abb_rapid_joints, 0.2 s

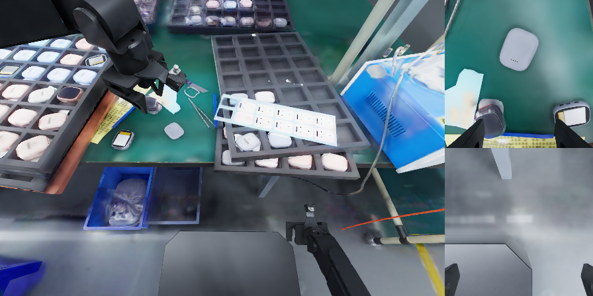R joints 21 8 -1 -72 -7 4 26, 306 -272 -362, 43 -1 -90, 0 -100 1, 99. L joints 88 -43 -94 97 76 -60 -78, 510 190 105, 2 1 -100, -91 42 -1, 54. Torso joints 100. Base. Camera 219 25 399, 50 1 -87, 1 -100 -1
T_ROB_R: MoveAbsJ [20.7,8.4,-1.4,-71.8,-7.3,3.7,26.0], vmax, fine, tool0;
T_ROB_R: g_MoveTo 99.3;
T_ROB_L: MoveAbsJ [87.7,-43.1,-94.3,96.8,76.1,-60.1,-78.1], vmax, fine, tool0;
T_ROB_L: g_MoveTo 54.4;
Set_torso [100.0];
Set_base [0.0,0.0,0.0];

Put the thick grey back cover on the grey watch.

T_ROB_R: g_MoveTo 100.0;
T_ROB_L: MoveAbsJ [85.8,-41.6,-94.7,96.5,70.9,-61.9,-72.9], vmax, fine, tool0;
T_ROB_L: g_MoveTo 55.9;
Set_base [0.0,-0.1,0.0];
